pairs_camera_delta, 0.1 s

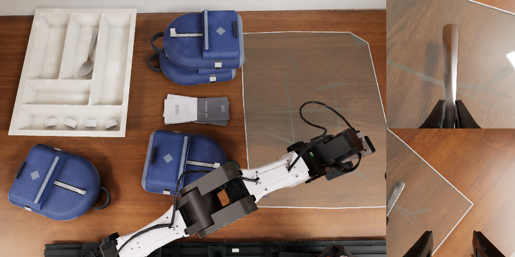R 505 124 671, 39 -3 92, 66 71 -25, 35. L 402 74 865, 67 0 74, 35 88 -32, 9. Camera 896, -2 -32 -95

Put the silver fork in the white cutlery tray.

R: position x=+0 y=+0 z=+0 grip=-1 | L: position x=-27 y=-12 z=-37 rotation rx=+0.5 ry=+0.9 rz=-5.6 grip=-9
